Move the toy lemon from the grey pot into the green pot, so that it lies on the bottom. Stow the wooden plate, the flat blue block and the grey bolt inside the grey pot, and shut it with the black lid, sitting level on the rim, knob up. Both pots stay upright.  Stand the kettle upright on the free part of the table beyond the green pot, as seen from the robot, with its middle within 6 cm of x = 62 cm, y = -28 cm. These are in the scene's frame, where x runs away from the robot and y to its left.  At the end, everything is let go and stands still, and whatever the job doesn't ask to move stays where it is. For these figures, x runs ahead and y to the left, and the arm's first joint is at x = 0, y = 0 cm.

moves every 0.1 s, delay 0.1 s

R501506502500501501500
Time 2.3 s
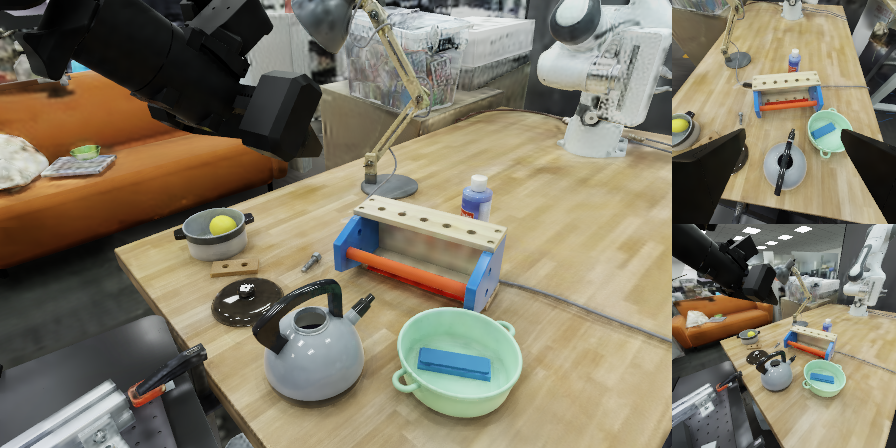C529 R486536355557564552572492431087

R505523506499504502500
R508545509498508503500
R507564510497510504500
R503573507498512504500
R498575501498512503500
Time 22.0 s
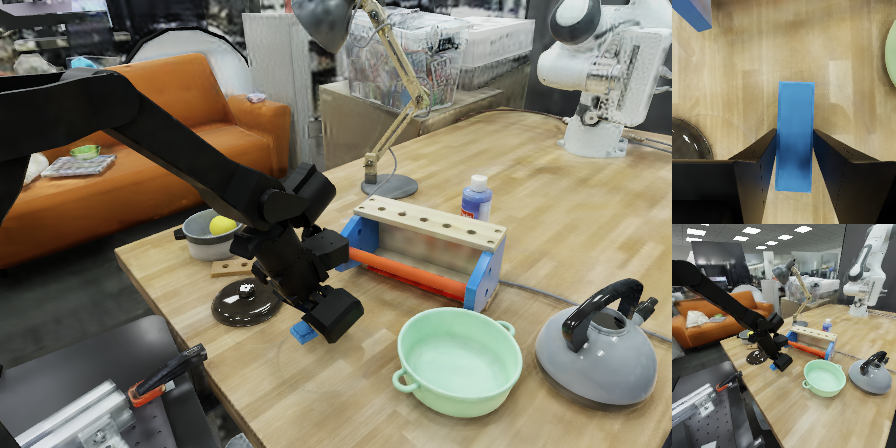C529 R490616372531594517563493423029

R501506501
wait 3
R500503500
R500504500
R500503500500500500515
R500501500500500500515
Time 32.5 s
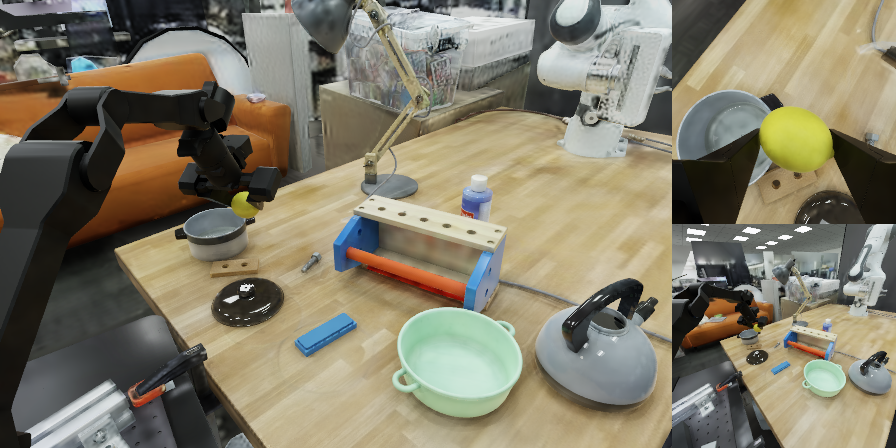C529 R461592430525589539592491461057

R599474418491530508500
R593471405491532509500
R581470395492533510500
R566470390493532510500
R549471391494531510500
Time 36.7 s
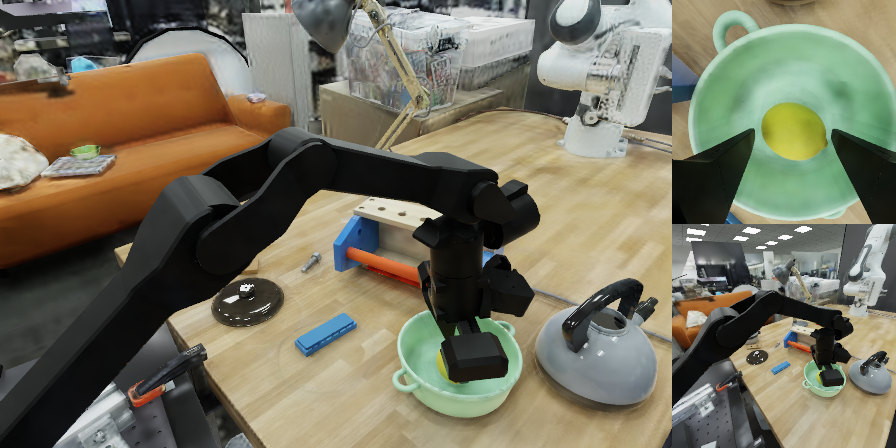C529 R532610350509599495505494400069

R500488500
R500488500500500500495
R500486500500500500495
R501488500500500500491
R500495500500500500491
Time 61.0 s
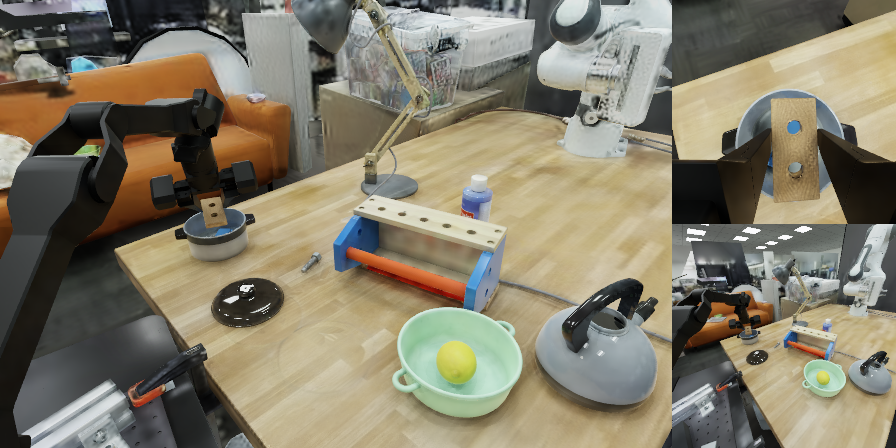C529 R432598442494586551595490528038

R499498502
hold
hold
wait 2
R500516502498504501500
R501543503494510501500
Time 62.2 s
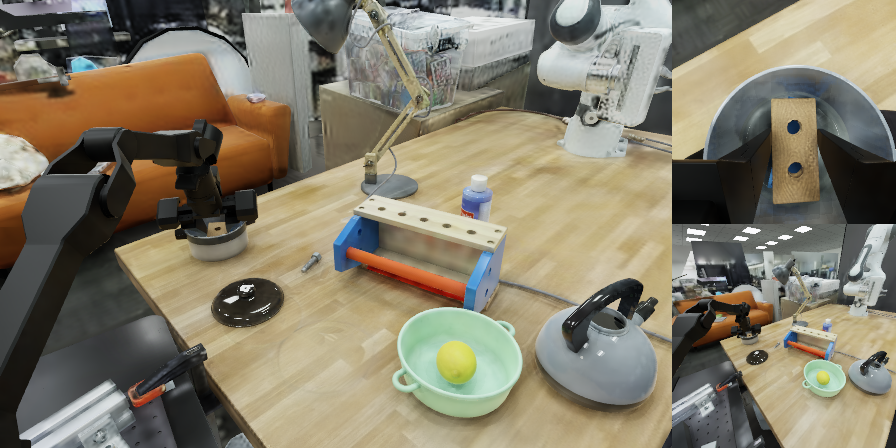C529 R432612443500589546599492515038

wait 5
R501501500
R500501500499500500514
R499502500499500500512
R499500500500500500507
hold
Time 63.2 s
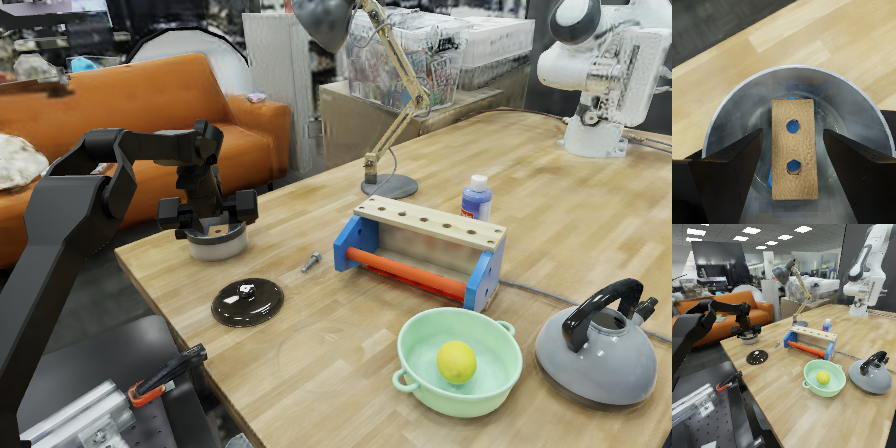C529 R432613443500589546599493515046

hold
hold
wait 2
R500494500
R500488500501500500500
R500485499
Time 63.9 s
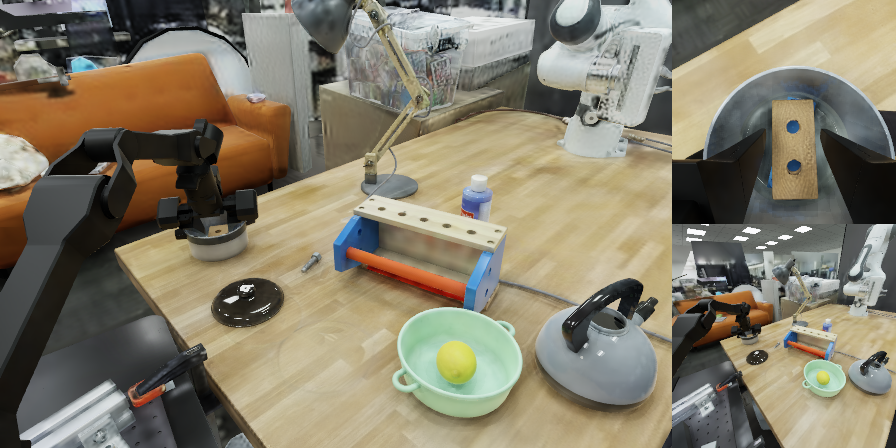C529 R432611443500589546599492515049

R500484499502500500500
R500486499
R500491499
R500488500502500500495
R500487499502500500495
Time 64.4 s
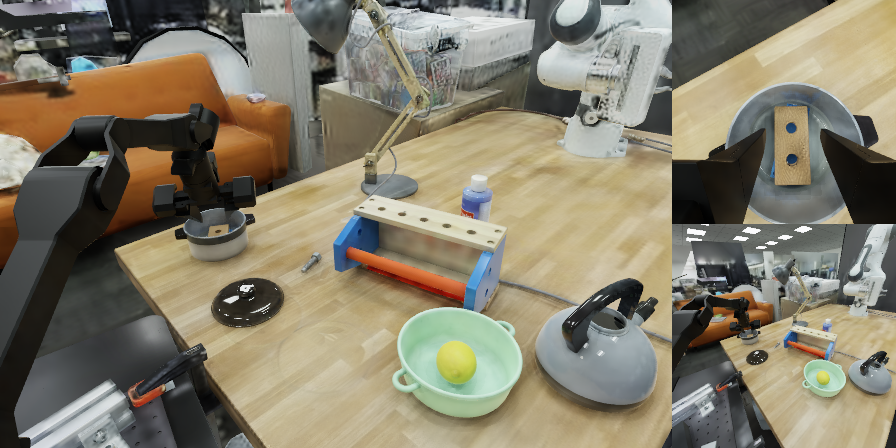C529 R432604443500587548599492515047

R500486499502500500493
R500485499502500500500
R500485499502500500500
R500490499
R501490499502500500491
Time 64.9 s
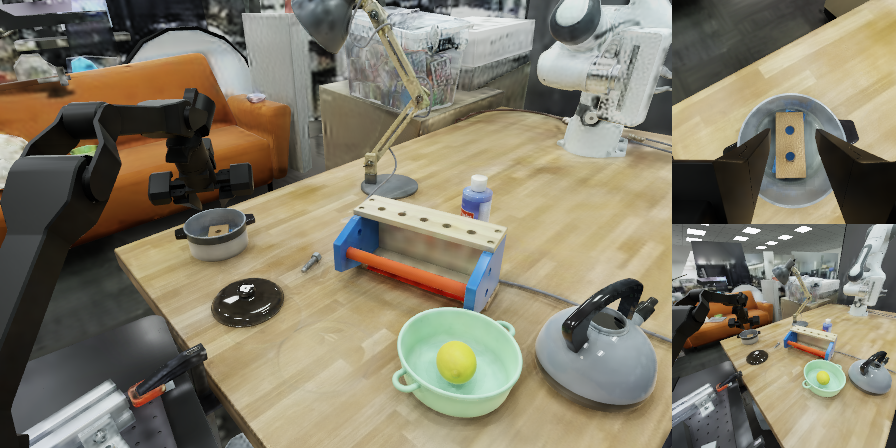C529 R432597443500585552599491514040

R501488499502500500495
R500486499502500500496
R500484499
R500485499502500500500
R500489499502500500507
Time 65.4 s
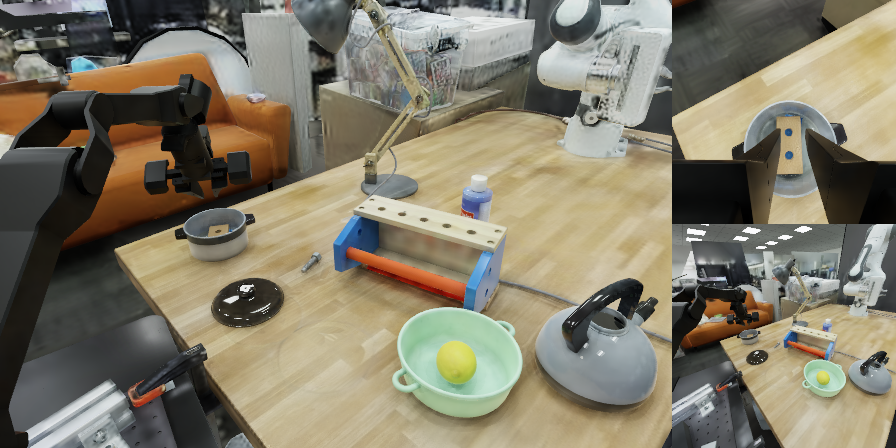C529 R432590443500584555599490514029

R500496499
hold
hold
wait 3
R503502500500501500500
R510505499500504500500
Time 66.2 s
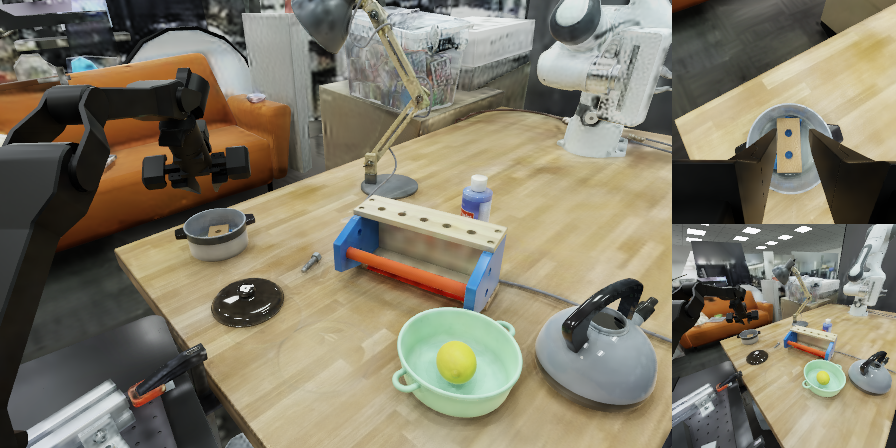C529 R432589443500583556599490514028

R522510497501509500500
R533514495502514500500
R541518491502517500500
R546520486503519500500
R549522481504521499500
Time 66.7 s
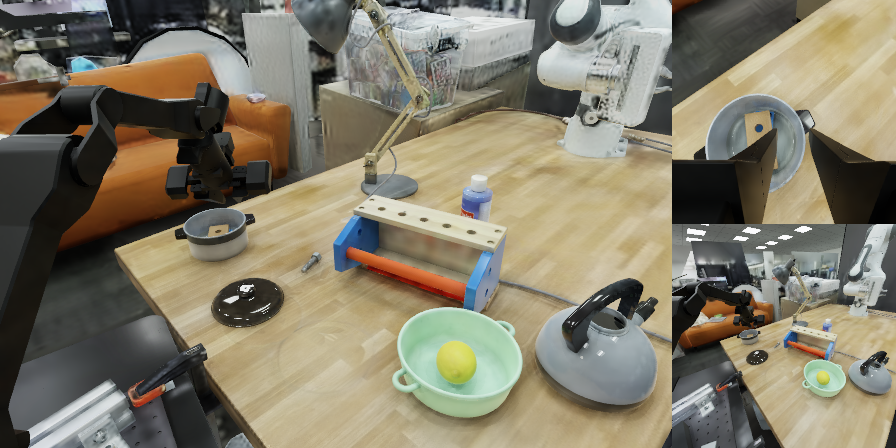C529 R448596439513581556599490491028

R549522476504522499500
R548522471505523500500
R546519467505522500500
R540518465505520500500
R534515466504518499500
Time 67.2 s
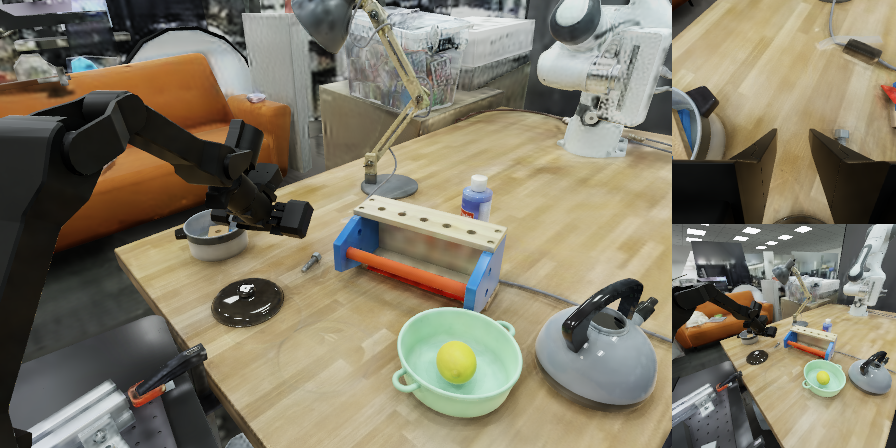C529 R472606425536577553588491454028

R527511471504516499500
R519509477503512500500
R511505485502507500500
R504501494
hold
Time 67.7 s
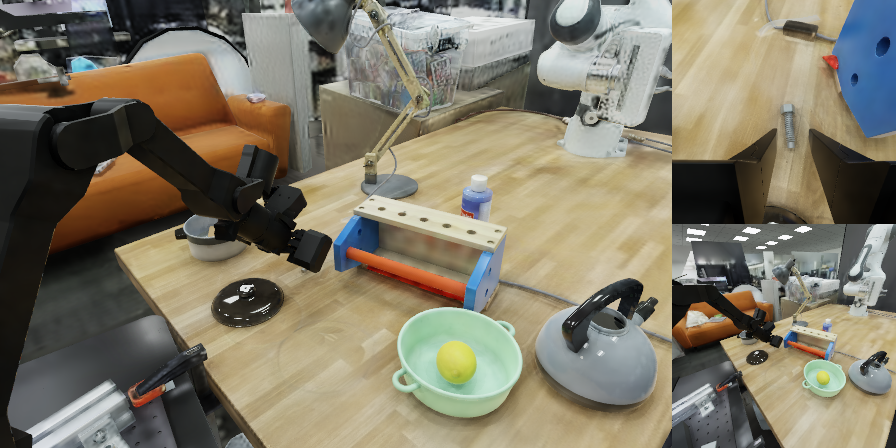C529 R480609415546574549579492439028

hold
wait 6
R502505503501499500500
R502511506
R503514507502499499500
R504513507
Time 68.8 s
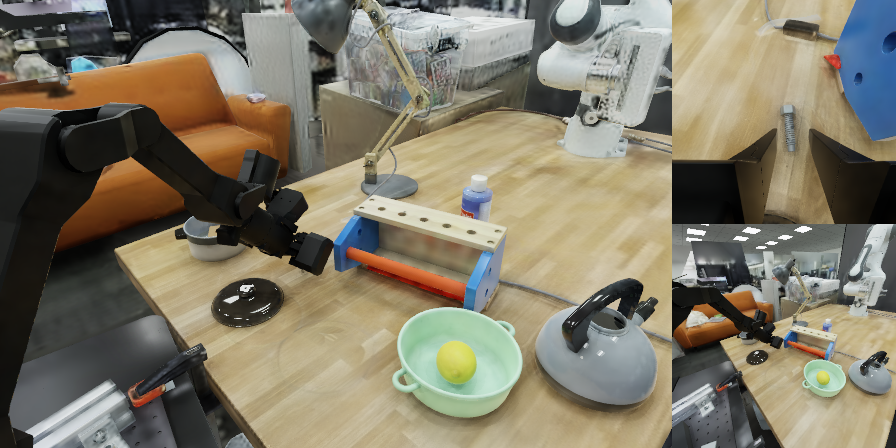C529 R481612417545573551579493439028

R504512507502498499500
R502508504
R502506503
R502507503
R501506503
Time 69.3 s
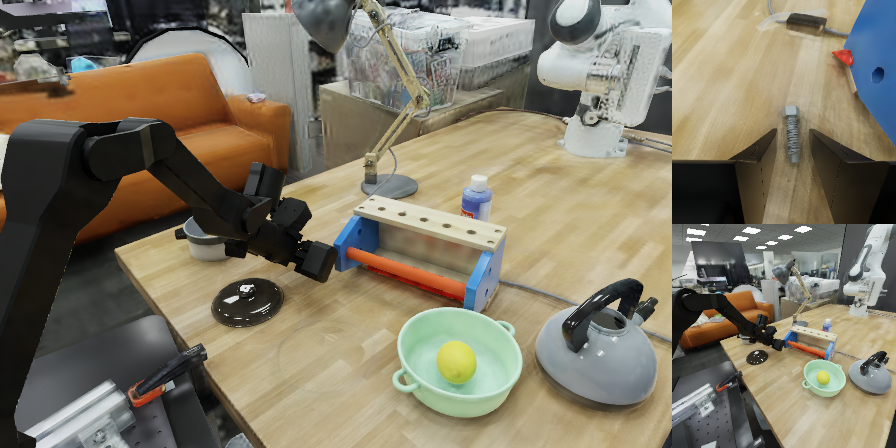C529 R482617419545572553580493441028

R501503501
R500500501500500499495
R500500500500501500495
R500500500500500500491
R501500501500500500491
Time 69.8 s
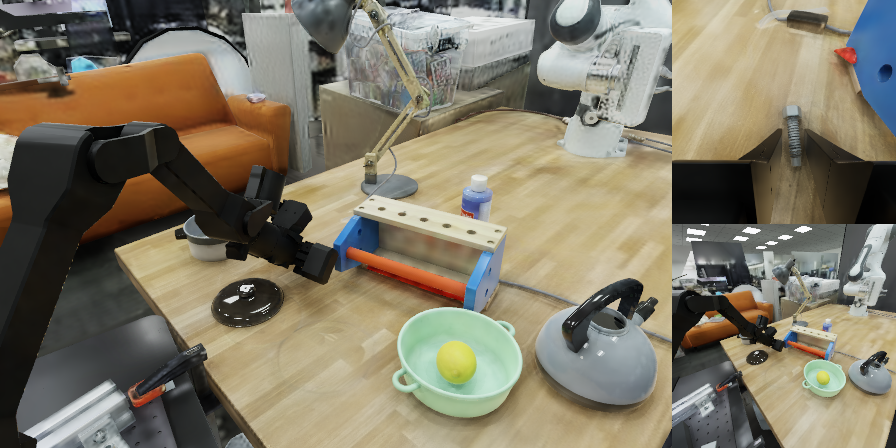C529 R482618420546572553580493440022

R500500501500500500491
R500500500500500500495
R500500499500500500495
R500501499500500500495
R500501500500500500495
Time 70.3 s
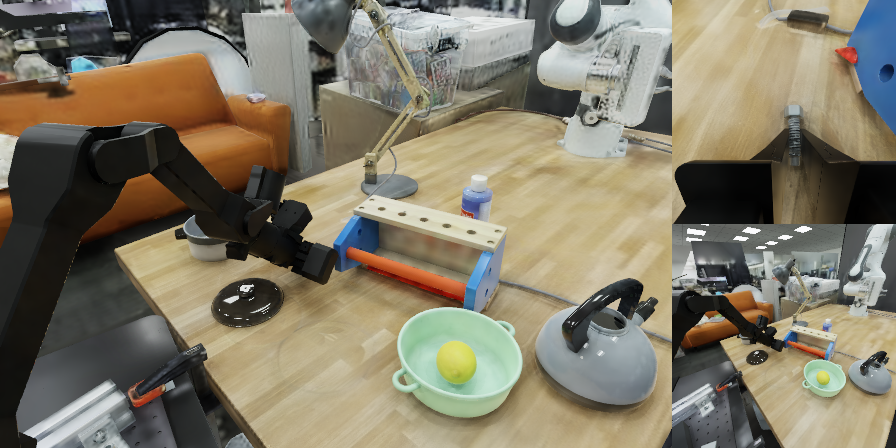C529 R482618420546571553580493441008

R500500500500500500495
R500500500500500500495
R498494499500500500506
R497490496
R496487494
R497486494
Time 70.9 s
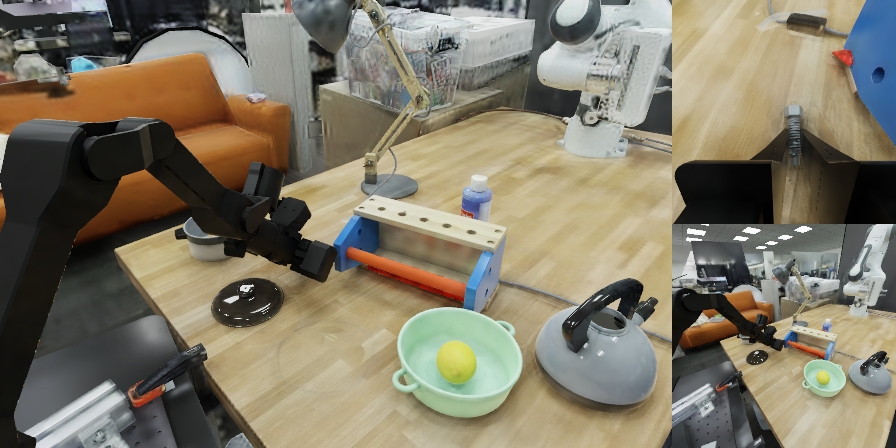C529 R481615419546572553580493441008

R498492496
R498491497
R497489496
R497485494
R496485494
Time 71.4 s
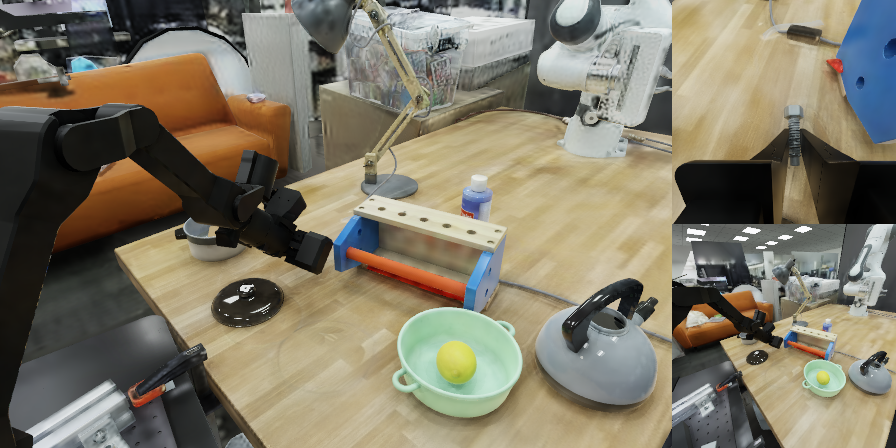C529 R480609416546572553580493441008

R498492496
R499497499
hold
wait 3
R496498505500498500500
R480495518498492501500
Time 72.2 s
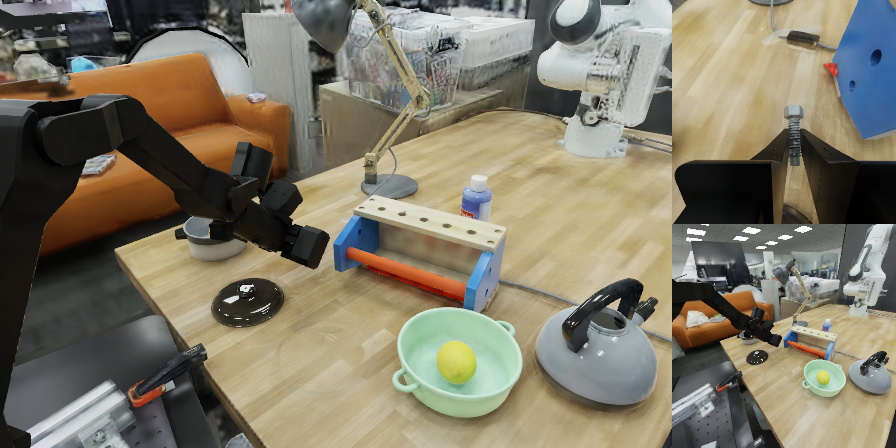C529 R479606416546572553580493441008

R460488534496484501500
R441483543495478502500
R429480544494475502500
R423479538494475502500
R426478528495477502500
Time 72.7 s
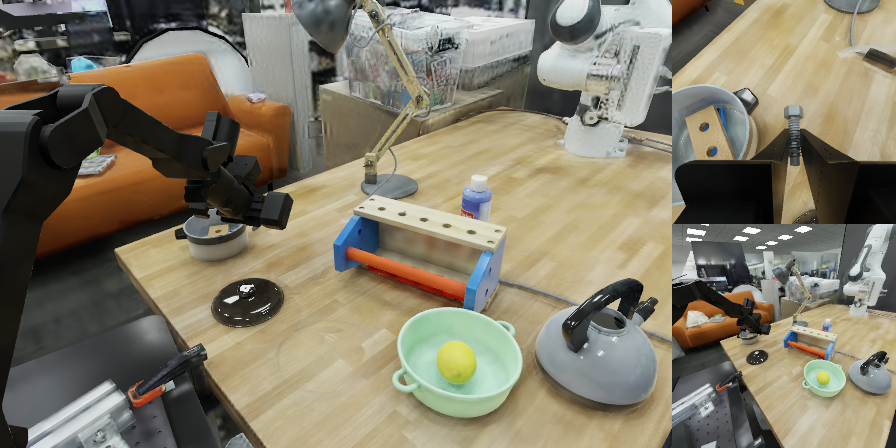C529 R450598435523578559596492473008

R438481518496481501500
R461489509497487501500
R485496504499494500500
R497500501
hold
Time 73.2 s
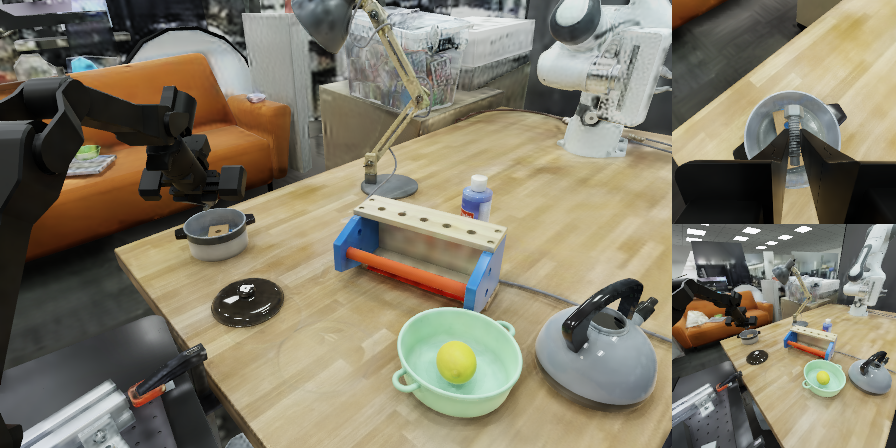C529 R432594439510580559599493492008

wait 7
R500517501498504501500
R501548501496510501500
R500557500496511501500
R500536498497506501500
R500509500
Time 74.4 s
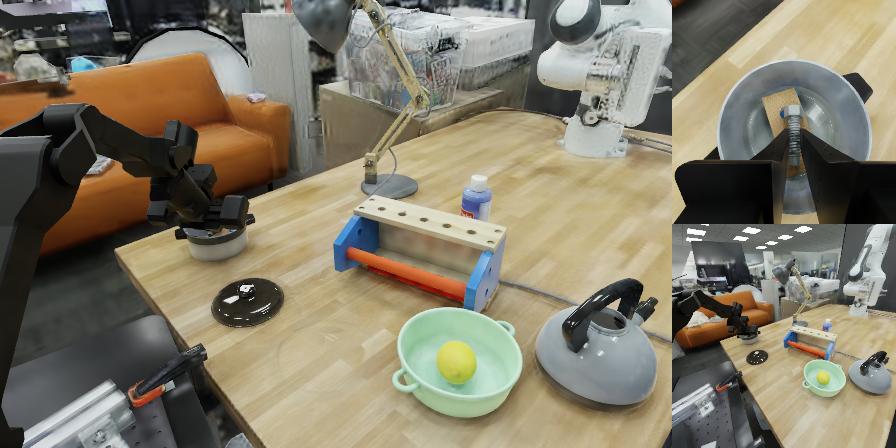C529 R432610439516583553598493481008

hold
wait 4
R499502500
R500500500500500500514
R500500500500500500512
R500501500500500500508
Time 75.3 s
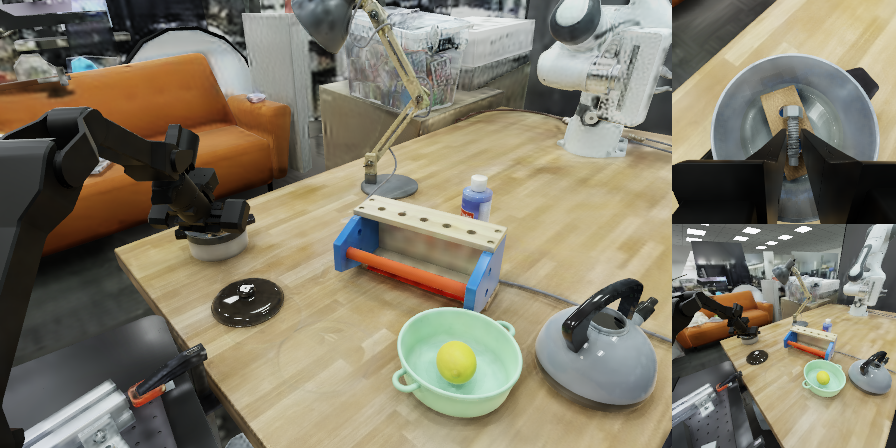C529 R433610439516583553598493481024

hold
hold
hold
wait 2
R500493500
R500488499
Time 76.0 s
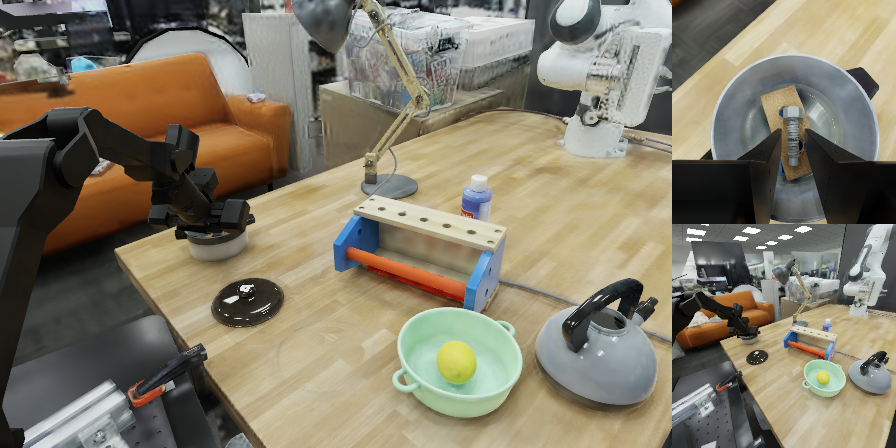C529 R433610439516583553598493481020

R500484499
R499483500
R499488500
R500488500500500500526
R500487499500500500526
